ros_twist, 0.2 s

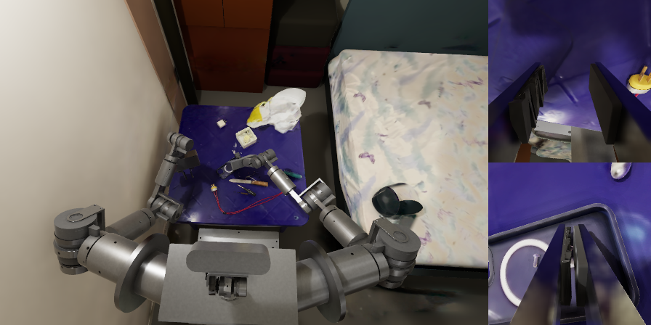R 573 51 24, 37 42 -83, 46 -86 -23, 3. L 437 293 103, -29 -11 -95, 35 -94 0, 30. Camera -28 -27 1398, 40 1 -92, 5 -100 1

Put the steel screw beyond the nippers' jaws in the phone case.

right_twist: {linear: {x: -0.004, y: 0.000, z: -0.003}, angular: {x: 0.00, y: 0.00, z: 0.00}}
right_gripper: {position: 0.016}
left_twist: {linear: {x: 0.000, y: 0.000, z: 0.000}, angular: {x: 0.00, y: 0.00, z: 0.00}}
left_gripper: {position: 0.030}
